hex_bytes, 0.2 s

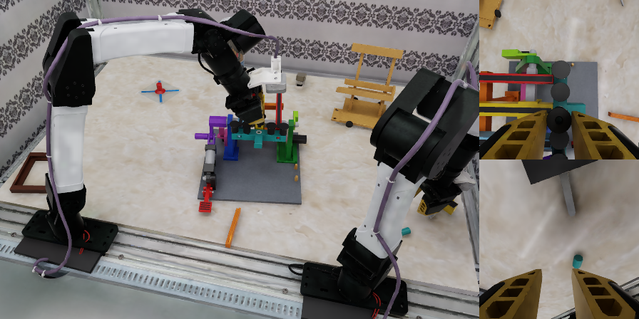R 379 690 565, -14 99 5, 36 10 -93, 29. L 41 573 724, 51 86 -2, -7 1 -100, 23. Camera 755, 0 70 71, 100 1 0

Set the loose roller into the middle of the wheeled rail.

7FC83780F7EC7CE841B158087F180780E80780AFFF
